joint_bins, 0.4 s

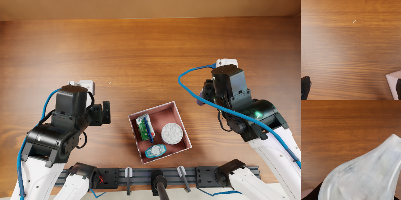R joints 23 64 59 -48 19 19, 294 -185 225, 66 -8 -75, -7 -100 5, 42. L joints -14 52 52 -57 -7 -11, 231 215 197, 54 -1 -84, -1 -100 1, 95. Camera 64 29 787, 30 -1 -95, -1 -100 0

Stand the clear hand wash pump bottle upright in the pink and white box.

180 149 148 95 167 192 78 132 126 127 129 132 133 255
